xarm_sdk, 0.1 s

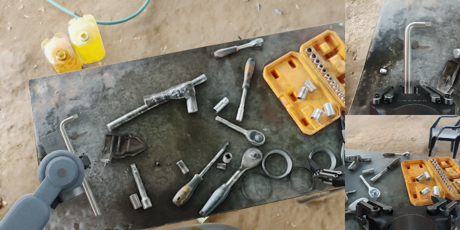R 293 -343 143, 77 19 -60, 24 -97 0, 103. L 363 306 41, 23 7 -97, 30 -95 0, 16. Camera 119 75 1219, 28 -4 -96, -14 -99 0
right.set_servo_cartesian([293.2, -343.3, 142.9, -179.7, -52.9, 13.5])
right.set_gripper_position(850)
left.set_servo_cartesian([362.8, 306.5, 40.9, -179.9, -14.1, 17.2])
left.set_gripper_position(132)

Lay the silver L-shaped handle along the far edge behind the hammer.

left.set_servo_cartesian([367.8, 305.9, 67.6, -180.0, -15.1, 17.0])
left.set_gripper_position(0)
